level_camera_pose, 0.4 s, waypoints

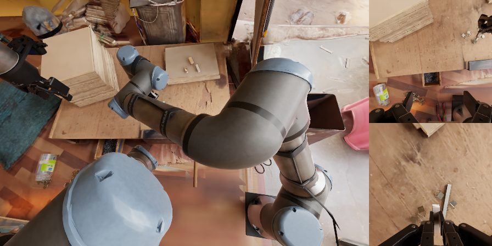R -227 702 422, 1 100 0, 85 -1 -53, 12. L -473 436 282, 0 100 -1, 99 0 -12, 88. Camera 767, -6 93 37, 100 7 0
R443675355501600500585499447012 L382609321500600499599500488088

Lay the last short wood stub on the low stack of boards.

R443671355500600500585500447000
